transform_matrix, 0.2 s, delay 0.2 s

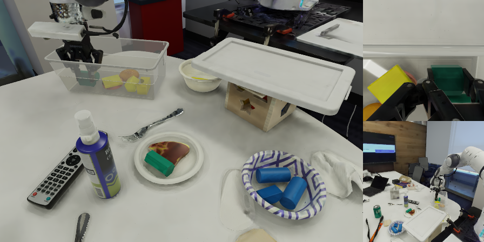R 638 -260 39, 9 6 -99, 60 -80 1, 40. Camera 844 420 405, -51 -57 -65, -74 67 0
matrix: 0.792 0.604 0.090 0.638 0.601 -0.797 0.057 -0.260 0.106 0.009 -0.994 0.039; gripper: 0.040

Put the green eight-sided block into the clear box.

matrix: 0.791 0.606 0.080 0.637 0.603 -0.795 0.063 -0.258 0.102 -0.002 -0.995 0.039; gripper: 0.000
